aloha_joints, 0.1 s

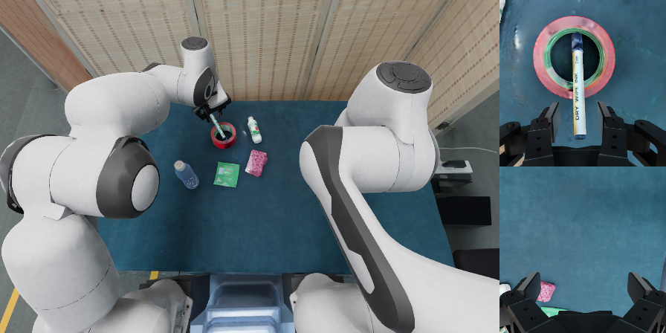R joints 0 -42 0 -153 1 111 46, 327 -250 318, 0 1 -100, -100 3 0, 85. L joints -10 33 -5 -100 3 131 87, 640 84 106, -3 0 -100, -52 85 2, 36. Camera 104 -49 903, 37 0 -93, -4 -100 -2
[-0.176, 0.582, -0.085, -1.739, 0.055, 2.293, 1.525, 0.43, -0.008, -0.726, 0.002, -2.669, 0.016, 1.943, 0.801, 1.00]

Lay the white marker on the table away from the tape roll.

[-0.180, 0.605, -0.077, -1.762, 0.061, 2.363, 1.506, 0.42, -0.008, -0.726, 0.002, -2.669, 0.016, 1.943, 0.801, 1.00]
